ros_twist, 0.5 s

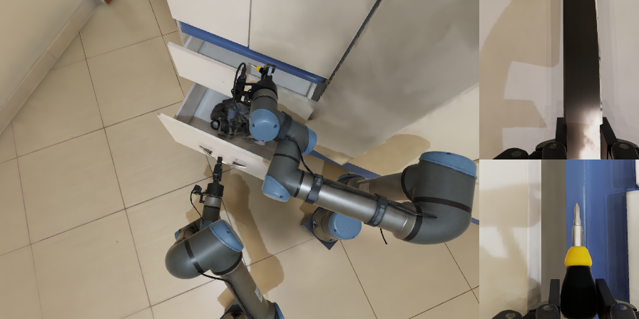R 580 -433 538, 54 -67 -51, 18 -50 85, 27. L 560 -159 178, 60 -80 0, 0 0 100, 23. Camera 293 -14 1269, 18 -19 -97, -71 -70 0

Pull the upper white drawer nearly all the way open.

right_twist: {linear: {x: -0.001, y: 0.001, z: 0.004}, angular: {x: 0.00, y: -0.01, z: 0.00}}
right_gripper: {position: 0.000}
left_twist: {linear: {x: 0.000, y: 0.000, z: 0.000}, angular: {x: 0.00, y: 0.00, z: 0.00}}
left_gripper: {position: 0.000}
